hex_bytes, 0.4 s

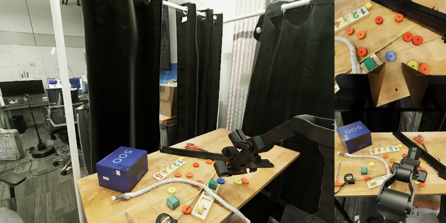R 264 477 654, -21 84 50, 96 8 28, 37. Camera 541, -1 25 97, 100 3 0

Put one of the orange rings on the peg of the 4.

806A647E75978DCD7280C
